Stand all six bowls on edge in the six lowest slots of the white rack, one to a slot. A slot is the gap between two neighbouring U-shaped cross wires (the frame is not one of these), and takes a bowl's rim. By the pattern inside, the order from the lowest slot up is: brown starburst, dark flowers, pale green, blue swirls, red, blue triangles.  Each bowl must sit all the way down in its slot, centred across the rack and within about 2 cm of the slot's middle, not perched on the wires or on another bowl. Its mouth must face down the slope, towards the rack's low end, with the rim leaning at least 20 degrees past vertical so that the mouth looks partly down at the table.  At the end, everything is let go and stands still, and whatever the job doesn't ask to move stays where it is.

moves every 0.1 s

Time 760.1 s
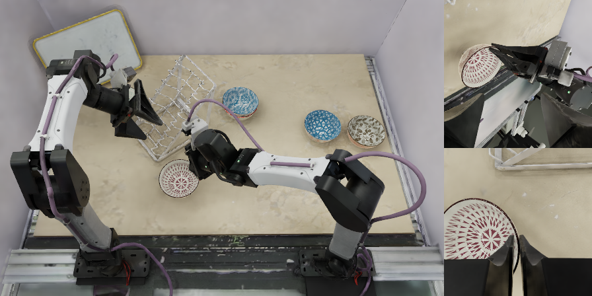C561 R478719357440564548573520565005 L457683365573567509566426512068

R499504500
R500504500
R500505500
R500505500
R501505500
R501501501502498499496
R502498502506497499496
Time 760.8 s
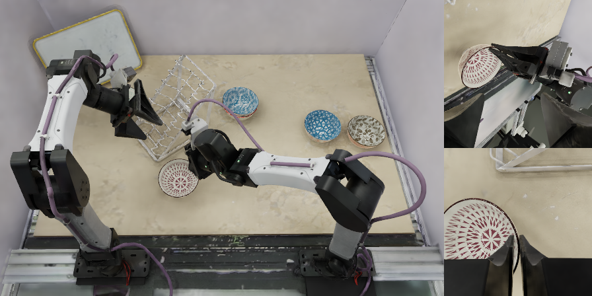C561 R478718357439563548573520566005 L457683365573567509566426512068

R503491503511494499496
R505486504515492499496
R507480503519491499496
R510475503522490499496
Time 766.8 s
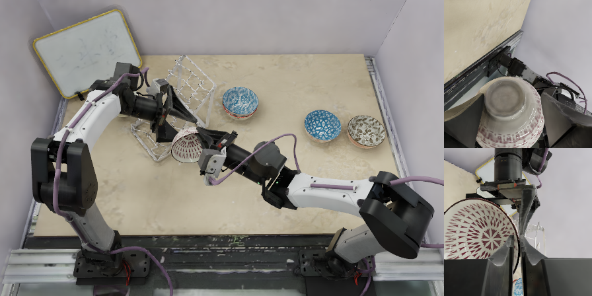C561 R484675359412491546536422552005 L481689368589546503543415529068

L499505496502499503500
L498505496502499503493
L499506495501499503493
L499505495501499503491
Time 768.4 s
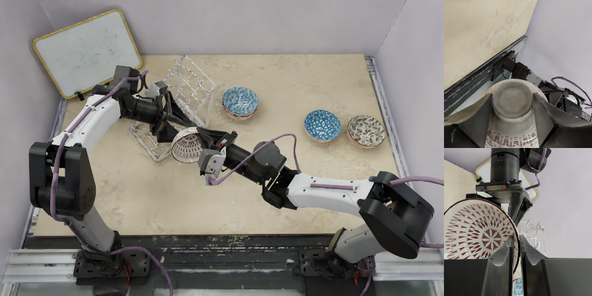C561 R485675359412491547535422552005 L480691367587549506545416529048

L502497496
L502497496
L502497497
L502497497
L502497497
L502497497
L502497497
L502497497
L502497497
L502497498
L502497498
R500499500500500500522 L502497498
R500499500500500500522 L502497498
R500499500500500500519 L501497498
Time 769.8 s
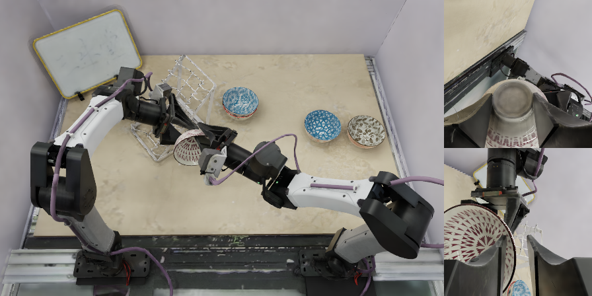C561 R484673359412489546537422551025 L483691364588547502545415529048

R500506500 L494499506
R501507501 L491500508502497502490
R501507501498501498500 L492501508502497502490
R501507501498501498500 L493501507502498502490
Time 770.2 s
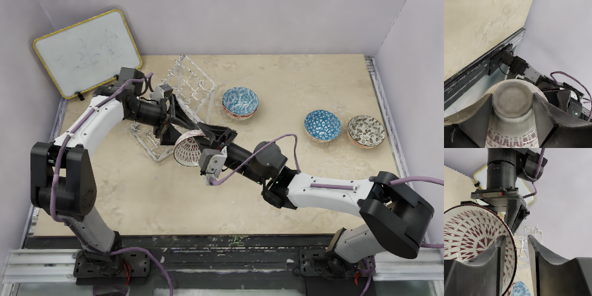C561 R484673359412488546537422551026 L482690364588547502544415530048

R503506498 L494501507503498502490
R506505496 L497500506503499501490
R513503487 L498500508
R520501479 L498499510
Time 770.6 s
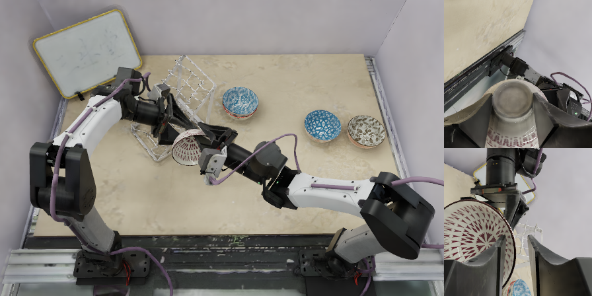C561 R485673358412489547537422551026 L481690365588547503544415529048

R529500473498501498500 L496499516503500502490
R533504471497501497500 L494500522503500502490
R539515484493504493500 L492504521505501504490
R544527496489506489500 L490510517506502506490
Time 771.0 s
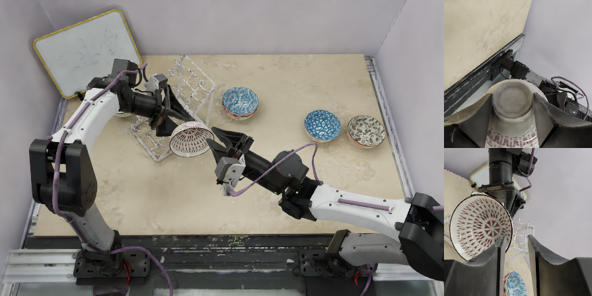C561 R494667351413486547539423550026 L479687370588547506544414524048

R542534503486507487500 L490512512507503507490
R544542510483508486500 L488511511510503509490
R542547511481508485500 L486513512512504510490
R542550512480507484500 L484514512513504511490
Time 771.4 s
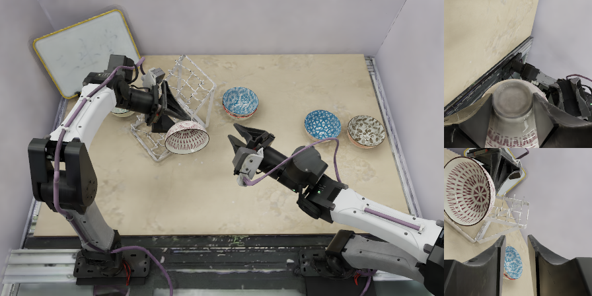C561 R508669356418497557540425552026 L476687372586550508549414512048

R542550511479507484500 L483514511514505511490
R541546509479506485500 L483515511514505512490
R538539507480506487500 L483515510514505512490
R538532506481505489505 L482514511515505512490
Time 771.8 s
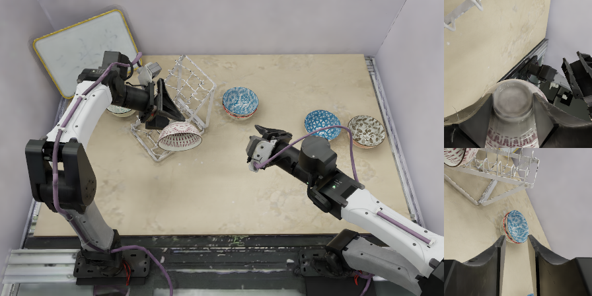C561 R521679362426517565537429560026 L472689373583555511556417497048

R538526506482506490505 L481512511516505512490
R536524504483505491500 L482510511515505512490
R537525503483505491500 L481508510516506512490
R538525502483505491500 L481505510517506513490
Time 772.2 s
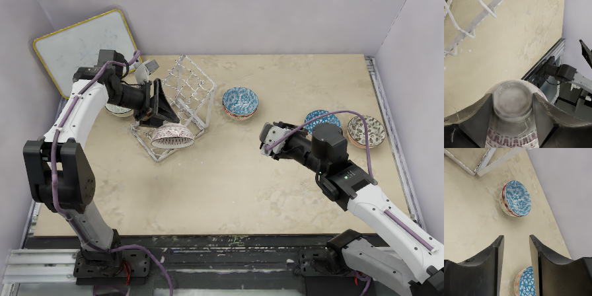C561 R534684366435532569539435566030 L468691375579560515561423483048

R537525502483505491500 L481505510517506512490
R537525502483504491500 L480503510517506513490
R537527501482504491500 L479501510518506513490
R536528500482504491500 L480499510518506513490
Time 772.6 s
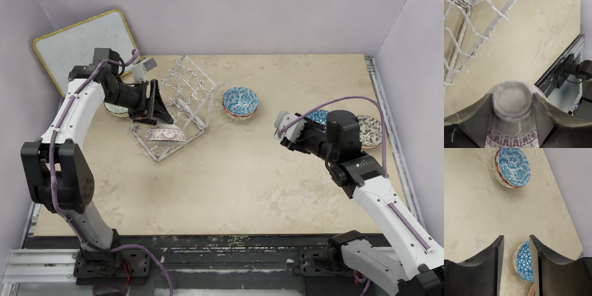C561 R547687371446545571542441569030 L463692376575564518566431469048

R537527499482504491500 L479499510519506513490
R537526499482503492500 L479499510519506513490
R538525499482503492500 L479499511518506513490
R539525498482503493500 L479500511518506513490
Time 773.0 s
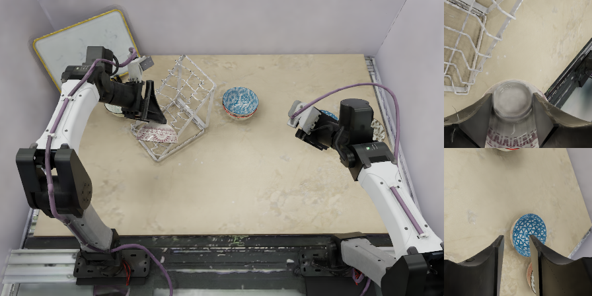C561 R561692374457559569545448573030 L458691378571566524569443455048

R538524496482503493500 L478501512517506513490
R538524495482503494500 L478501512518506514490
R539523495482503494500 L478501512518506514490
R539523495482503495500 L478501513518507514490
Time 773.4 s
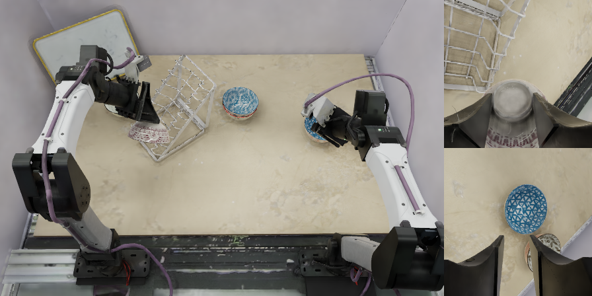C561 R575697377468571563549455575030 L454690379567568529569456443048

R539523494482503495500 L478502513518507514490
R526519492485501497500 L481504513514505512490
R527519491485501497500 L481505513514504512490
R530519491485502497500 L481505513514505512490
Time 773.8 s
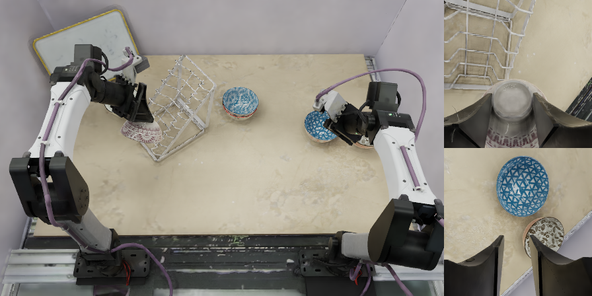C561 R585700378474579556551462577030 L450690381564570533568468434048

R540520493484504496500 L479505513516505513490
R530519492486502497500 L482506512513504511490
R528520490486502497500 L481509512513504512490
R525519489486501498500 L482510513513504512490
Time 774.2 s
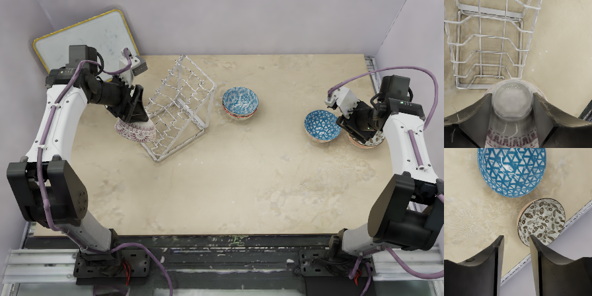C561 R596704379480585549554468578030 L446690382561570537566480428048

R528517490486502498500 L481512513513504512490
R527518490487502498500 L482510513512503511490
R516515488489500499500 L485507512510502509490
R508516487491499500500 L488511512508501508490
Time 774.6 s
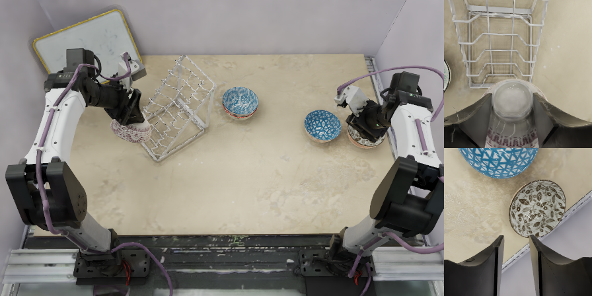C561 R605708380485589543557472577030 L443692383560570540563489423048

R504516488492499501500 L489515510507500507490
R503518488493499501500 L490518509506499507490
R502519489493499501500 L490516509505499507490
R502518489494499501500 L490513511506498506490
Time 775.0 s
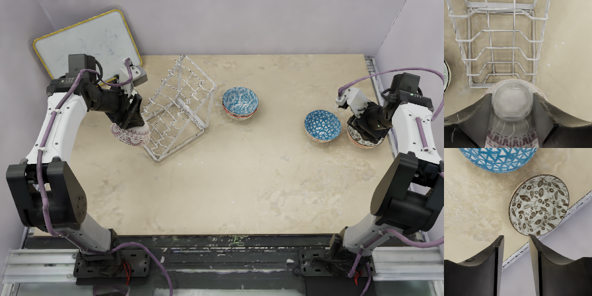C561 R607710380487590541557473578030 L443695383559570540562492422048

R501519490494499501500 L491511512506499506490
R501521489494499502500 L491513510505498506490
R501522488494499502500 L491512510505498506490
R499520487494499502500 L491510510504498505490
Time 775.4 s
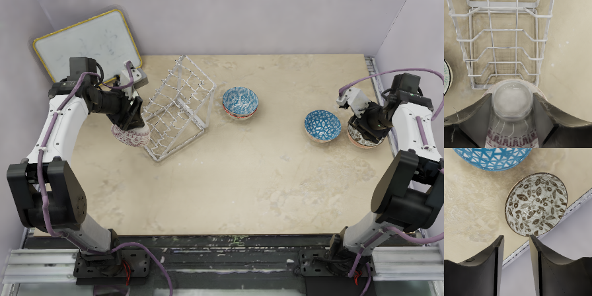C561 R609711381488590542557472577030 L443698383558570541562493422048

R497519486493499503500 L491507509504498505490
R496517486493498503500 L492505509504498505490
R495517486493498503500 L492505509504498505490
R495516486494498503500 L493505508503498505490
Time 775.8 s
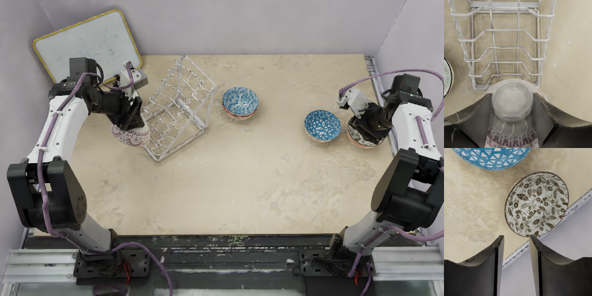C561 R609712381488590541557473577030 L442698384558570541562495422048

R495515486494498503500 L493505507503498505490
R495514487494499503500 L494505506503498504490
R495510490496499502500 L496504505502499503490
R496506493497499502500 L497501503
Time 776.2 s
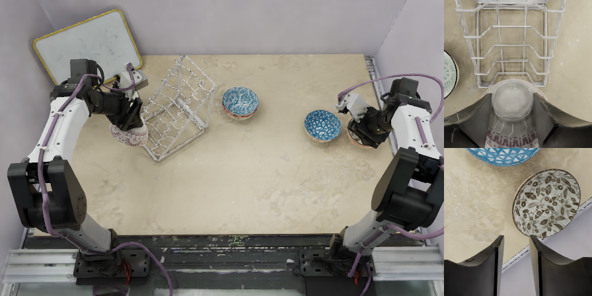C561 R608715378487592537557476579030 L441700385555571543564498423048

R496503495 L499499502
R498500498
R498499500
R499499501
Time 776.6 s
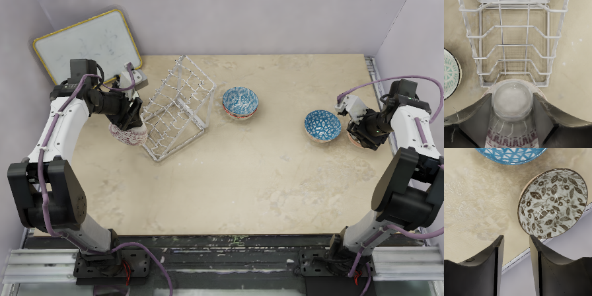C561 R608716377486592536556478580030 L440700385554571544564499423048

R499498501
R499498501
R500498501
R500498501
R500498501
R500498501
R501499501
R502507505 L503502510505499500490
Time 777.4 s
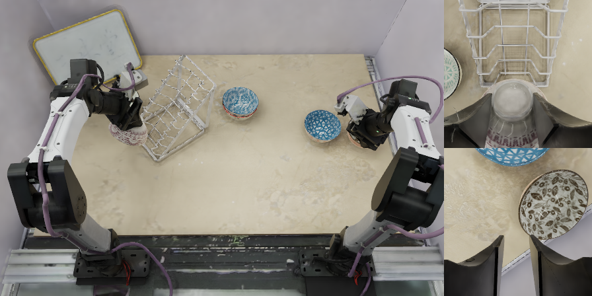C561 R608716377485592536556478580030 L440700386554571544564499423048

R503516509 L506505520510499500490
R503527512 L508515518508499500490
R503536514 L510525511504499500490
R502537513 L510529504500498501490
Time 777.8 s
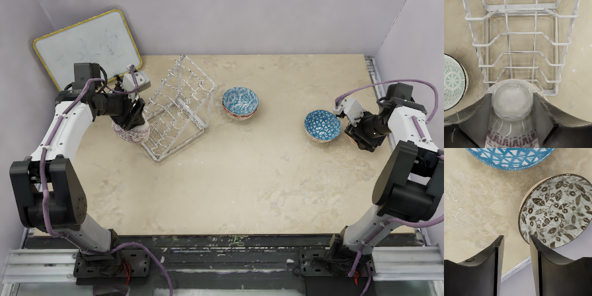C561 R608723379485593534557480580030 L441703389554568549563505422048

R502531515 L508533502497497501490
R501520514503500499500 L506532502494497502490
R501512511504501499500 L505531502493497503490
R501507508503501499500 L505530502492497503490
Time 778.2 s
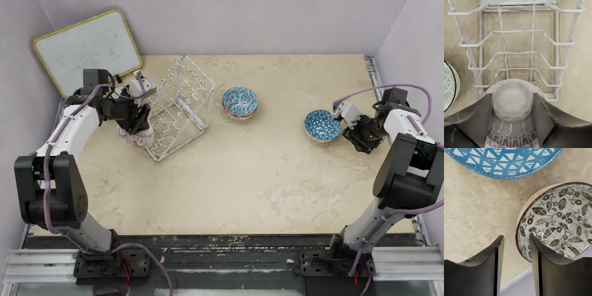C561 R609729381485592535556479580030 L443709389553571547563504422048

R500504505 L506528501492497504490
R499503504 L505524501492497504490
R499503503 L505521501493498504490
R498504502 L505516504494498503490
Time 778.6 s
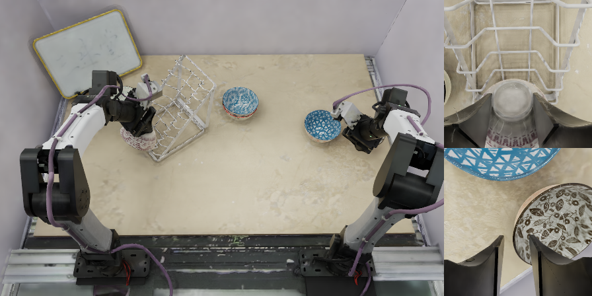C561 R609729382485592536557477579030 L445714389551574544563503422048

R498504502 L506511506496499502490
R498504501500500500470 L504508506496498502490
R499502501499500500470 L503507504496498501490
R499501500500500500481 L502505503497498501490
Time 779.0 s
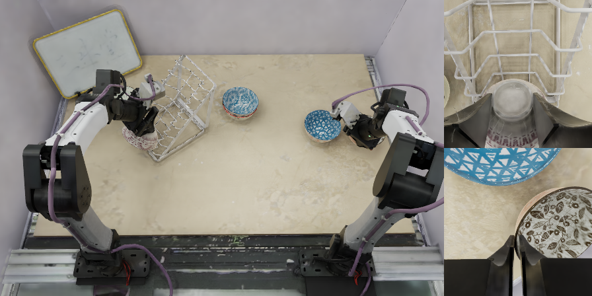C561 R609729383486592538557476579005 L446715390550575543562503422048

R500501498 L502505502497498500490
R500501497 L501505502497498500490
R500501497 L502506502497498500490
R500502497 L501505502497498500490
R500501497 L501504501
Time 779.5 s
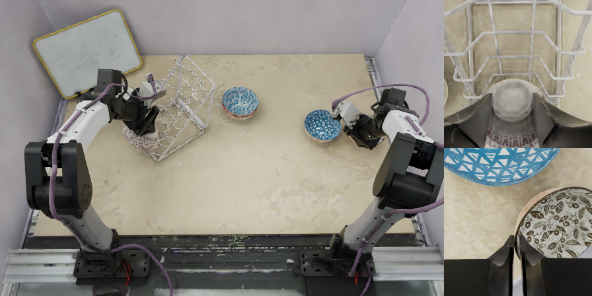C561 R609729383486592538557476579005 L446716390550576542563501422048

R500501498
R500501498
R500501498
R500501498
R500501498
R500501498
R499495498
R499489498
R499488499
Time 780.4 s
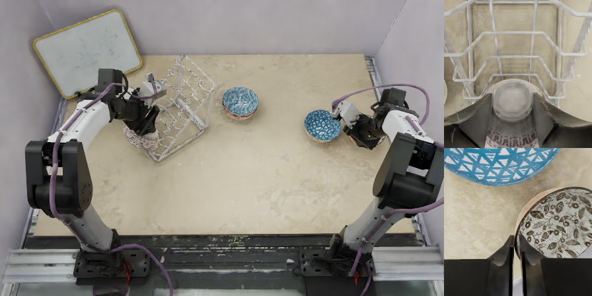C561 R609729383486592538557476579005 L446716391549576542564501423048

R500484499
R500481499
R500479500
R500478500
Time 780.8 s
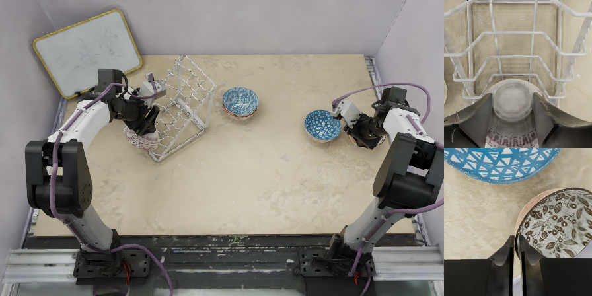C561 R609728382485592535557479579004 L446716391549576542564501423048

R501476502
R502474504
R503472506503500498497
R503473508505500497497
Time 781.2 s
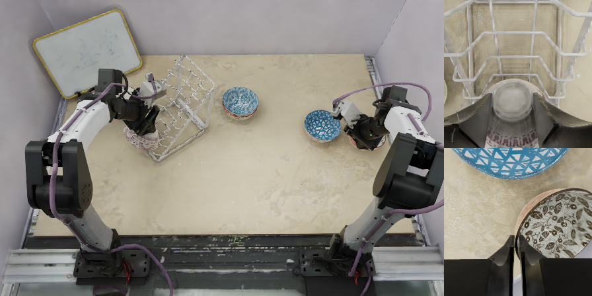C561 R608727379483594531558484580004 L446716391549576542564501423048

R504475510506499497497
R506476513508499496497
R506476514508499496497
R506475514508499496497
R506476514508499496497
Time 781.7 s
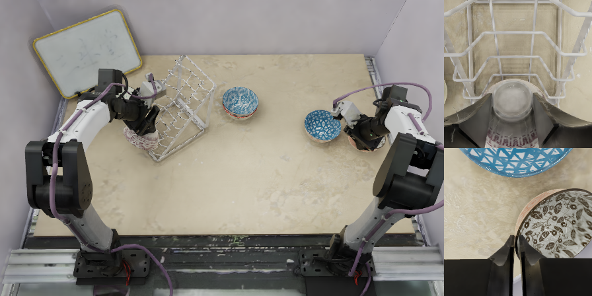C561 R607727378483594529558486580004 L446716391549576542564501423048

R506477514508499496497
R506479514508499496497
R505483511507499497497
R503491507504499498497
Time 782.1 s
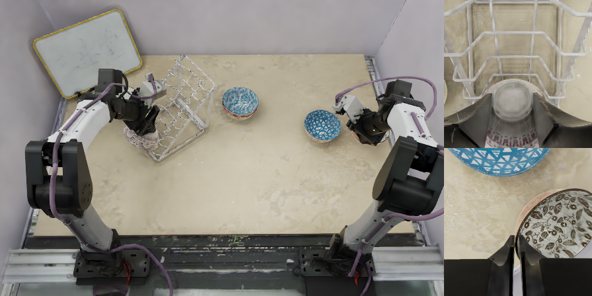C561 R608721381485592535558480579004 L446716391549576542564501423048

R502498504
R501502503
R501502502
R501502502
R501502502
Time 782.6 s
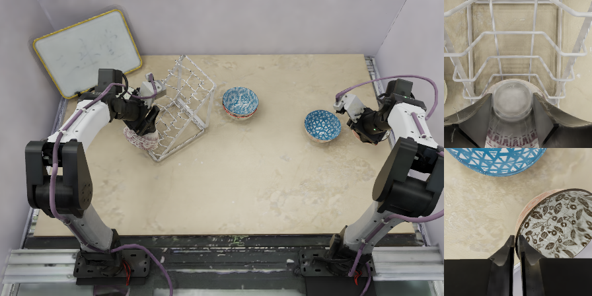C561 R609721382485592536557478579004 L446716391549576542564501423048

R501502502
R501503501
R500503500
R500503500
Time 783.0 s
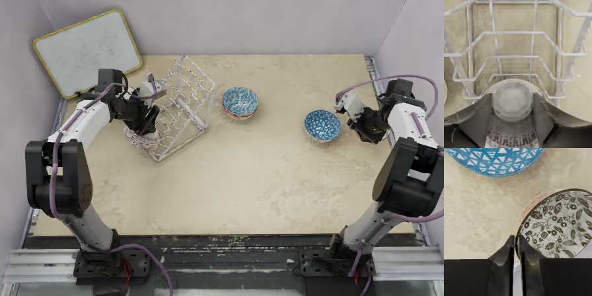C561 R609720382485592536557478579004 L446716391549576542564501423048

R500503500
R500503499
R494498500501502500497
R489492501502503501497 L500500500
R479483501505505502497 L500500500500500500514
R470475500507506503497 L500500500500500500513
R464467498509508504497 L500497499500500500512
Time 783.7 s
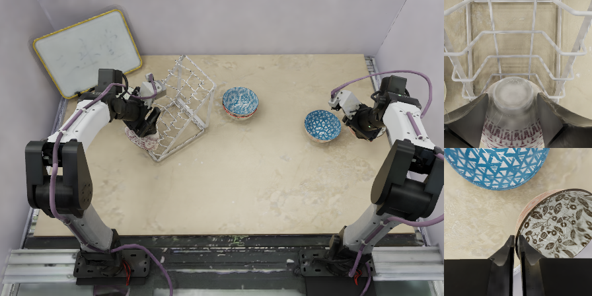C561 R604717384485590540558475578004 L446716390549576541564501423059

R460464495511510504497 L499495500
R467474492508510505497 L499494500
R467480490507511506497 L497487499
R466483491507511506497 L495481498
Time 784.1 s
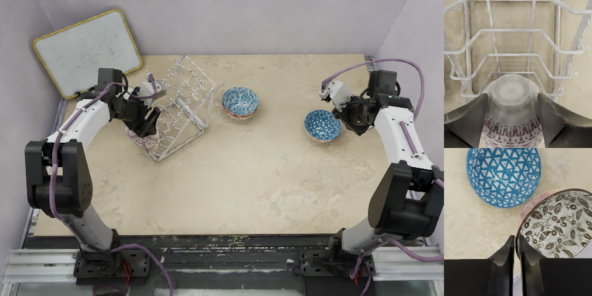C561 R593707384485585550562469572004 L446716390549577540564499423060

R469487492506510505497 L494478497
R464485493508510506497 L492473494
R464483495509511507497 L489469492503501500500
R469487495508511507497 L489471492503501500500
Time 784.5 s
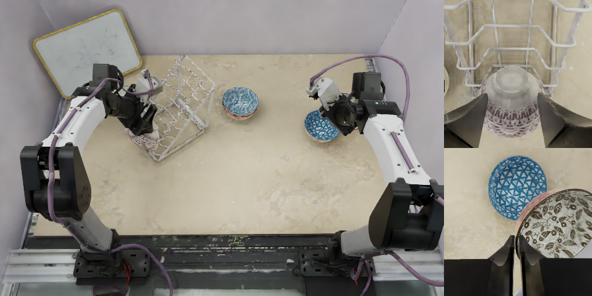C561 R581702383484581556567467567004 L444710388548578540565499424060

R466487496509511508497 L493471490501499497500
R465487497510511509497 L497473486499498494500
R469490497509511508497 L499476486498497492500
R465488498510511510497 L505478487495495489500
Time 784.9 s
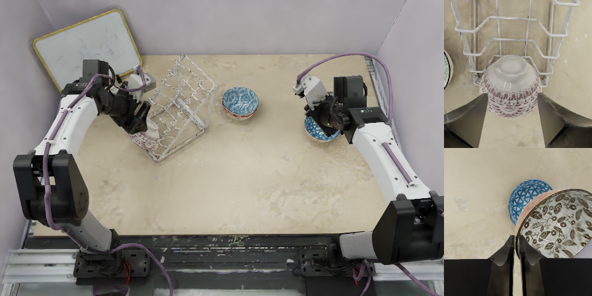C561 R569698382481576562572468562004 L441705385548578540567496426060

R464488500511512510497 L511481487493492486500
R469490500510512510497 L514484489493492486500
R466489500510512511497 L516487489492491484500
R466488501511513512497 L517487491492490483500
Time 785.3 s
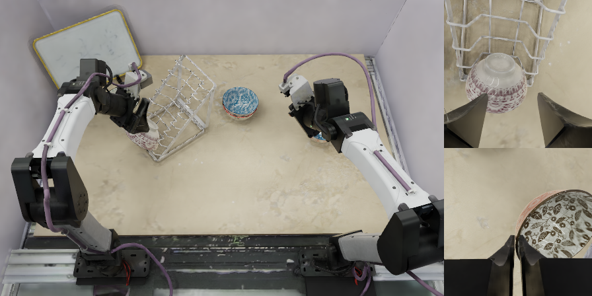C561 R557696381479571568577470556004 L444703382552576538572484433060

R470489501511512511497 L517488492492491484500
R466489500511512513497 L517489493491490484500
R466488500512513514497 L518490492491489483500
R472488501511514513497 L517491493492490485500
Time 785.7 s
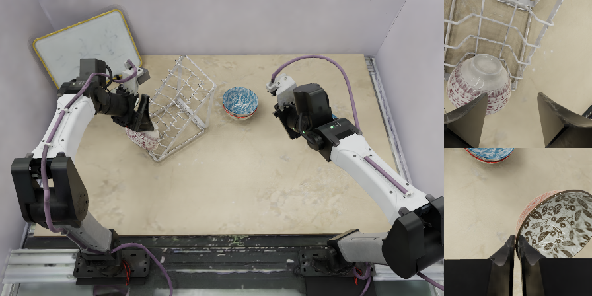C561 R545694380477564573583473550004 L447701381557574537577470443060

R467487500512513514497 L518492494491490484505
R467486501512514515497 L518493495490490484505
R472488502511514514497 L516495496491491485500
R468489501511514515497 L516497498490491484500
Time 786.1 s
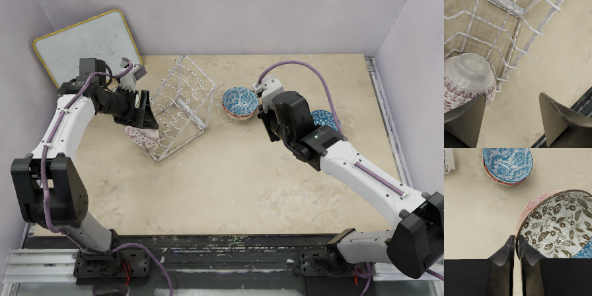C561 R532690378474555579588479543004 L450699380560571537578457455064

R468492502511515516497 L516498500489490484500
R472496503509514514497 L515500501489491485500
R469498502509513515497 L515502503488491485500
R468497502509514516497 L514504506486491484500
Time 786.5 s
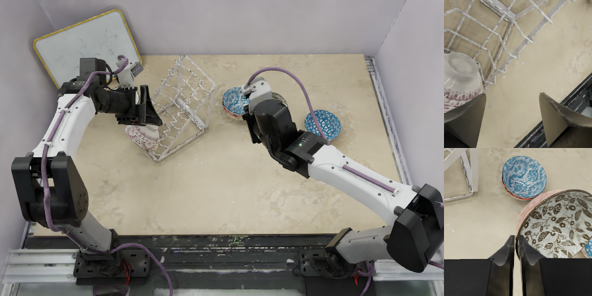C561 R521688377474547584592487536004 L453698380564568536577445468064

R474496502509514514497 L513504507488492486500
R469495500509513516497 L512501509487491485500
R468492500510514517497 L512496512488490485500
R474490502510514516497 L510494513491492486500
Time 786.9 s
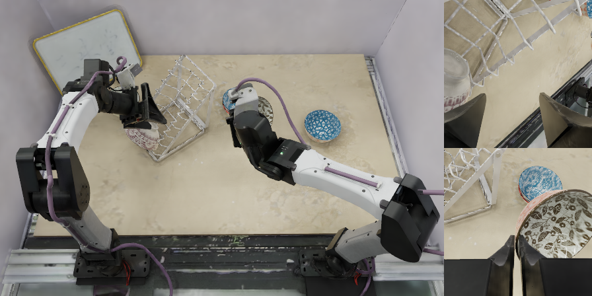C561 R509689374474539588595495530004 L456700381567567533573434485064

R469488500511513517497 L511491513490491486500
R468483500511514519497 L512489512490491485500
R474480502511513518497 L511489511491492486500
R469478499511513520497 L511487509490492485500
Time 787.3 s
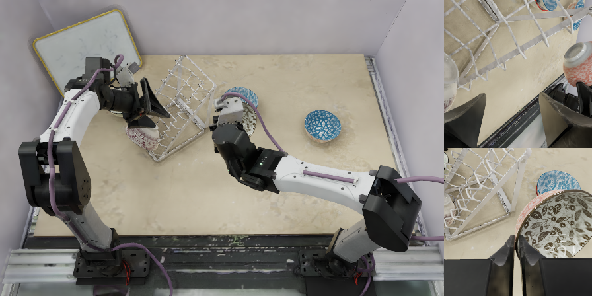C561 R499689372475531592597502525004 L458699384570564532567426500064

R468476498512513521497 L511484508489491484500
R474477500511513519497 L510485506491493486500
R470479496511512520497 L511482504490492485500
R471480495510513521497 L511480503489493484500
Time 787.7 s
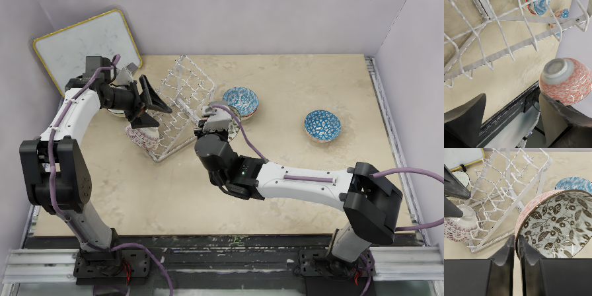C561 R488686370477521595597513520004 L460696384573560531559421515064

R477480497509513519497 L510481502490494485500
R476481495508511519497 L511481500490495485500
R482483496507511517497 L511481498491496486500
R485483498506511516497 L511482497492496487500
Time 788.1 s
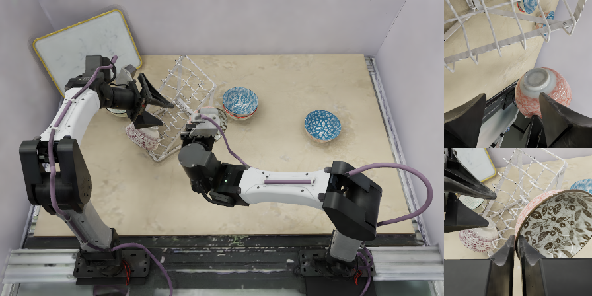C561 R479683368481512597596524515004 L463693384577556530549418528064

R486486497505509514497 L510483496493497488500
R490489497504508513497 L509484495495498489500
R493491497504507511497 L508486494496499490500
R494492497503506510497 L508487493497500491500
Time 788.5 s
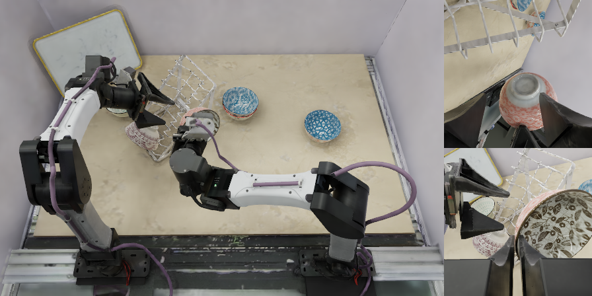C561 R475681366485507599594531512004 L464691384579554529543417537064

R494493497503506509497 L508488492498501492500
R493493497502505508497 L508488491498501492500
R493494497502505508497 L509489490498501493500
R495496497502504507497 L509489489499501493500
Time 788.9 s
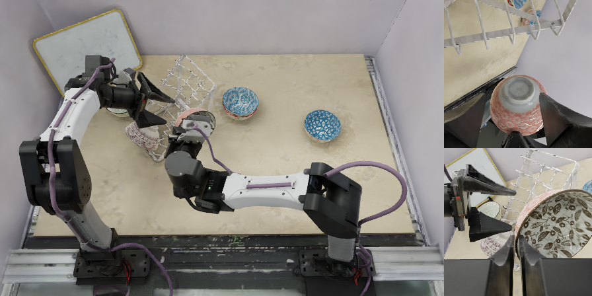C561 R472680366487505599593535510004 L465689383580552529539417541064

R498498498501503506497 L508491490500502494500
R500499498501503505497 L507493491501503495500
R501499499501503504497 L507494493502503495500
R501499499500502503497 L506494493502503496500
